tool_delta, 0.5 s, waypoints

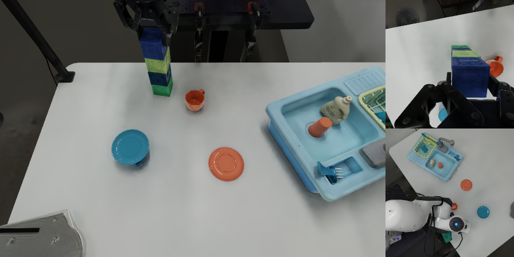R -97 362 436, 0 100 0, 98 0 -17, 61. Camera 558, 0 89 46, 100 0 0

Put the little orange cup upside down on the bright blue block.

R499511451500500501511
